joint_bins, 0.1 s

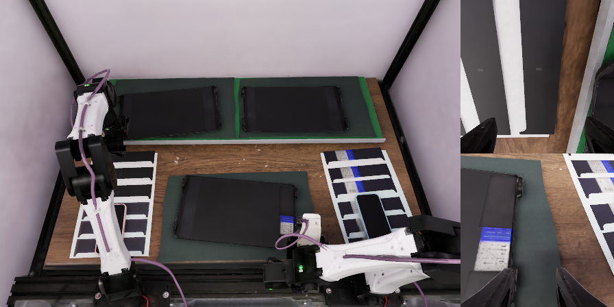R joints 88 78 37 -62 50 97, 133 -162 80, 76 -18 -63, -12 -98 14, 32. L joints 11 130 115 -75 3 -81, 435 380 74, 1 -4 -100, 100 3 1, 65. Camera -161 38 953, 54 0 -84, -2 -100 -1

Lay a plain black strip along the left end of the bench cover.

130 132 125 133 130 131 93 128 128 128 128 128 127 186
